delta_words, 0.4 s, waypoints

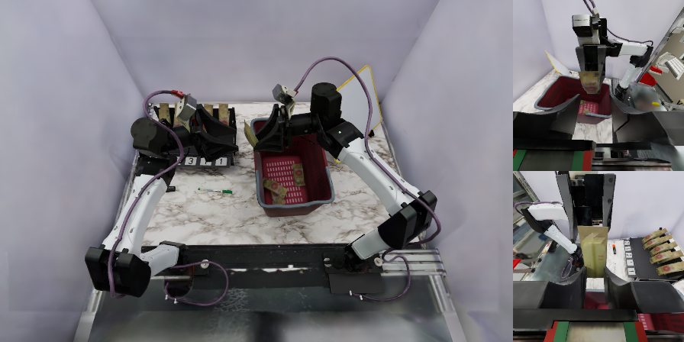R 4 569 424, -99 7 -13, -11 20 97, 31. L -64 537 410, 98 -13 15, 12 -19 -97, 60. Camera 957, 0 87 50, 100 0 0

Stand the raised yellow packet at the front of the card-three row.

R right 1 near 3 ccw 1 close 5 L right 5 up 1 away 6 tipnear 2 ccw 1 tipright 1 open 1
